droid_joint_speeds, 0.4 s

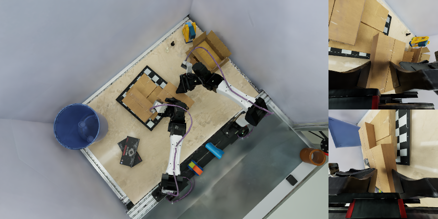R joints 7 96 75 -26 -33 34, 398 -143 189, 49 61 -62, -2 -70 -71, 48. L joints -49 110 95 -34 -28 -71, 374 -51 180, 73 -13 -67, 31 -81 49, 59. Camera 276 84 1353, 8 -7 -99, -66 -75 0

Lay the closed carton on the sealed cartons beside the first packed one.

[0.01, 0.99, 1.33, -0.44, -0.03, -0.06, 0.44, 0.36, 0.62, 0.87, -0.25, 0.15, 0.17, 0.33]
